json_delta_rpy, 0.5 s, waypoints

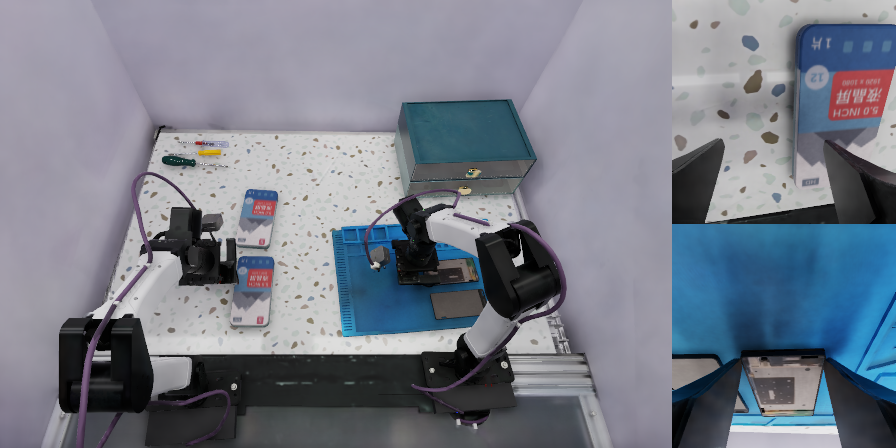R 246 -256 20, -2 -2 -100, 100 -1 -2, 69. L 242 261 65, 35 -16 -92, -8 -99 14, 80. Camera -158 30 957, 51 -6 -86, -8 -100 2

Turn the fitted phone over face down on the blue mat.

{"right": {"position": {"x": -9.2, "y": -3.1, "z": 9.1}, "rotation": {"roll": -0.7, "pitch": 2.3, "yaw": 0.5}, "grip": 0.96}, "left": {"position": {"x": -0.2, "y": 0.5, "z": 0.7}, "rotation": {"roll": 0.0, "pitch": 0.1, "yaw": -0.2}}}
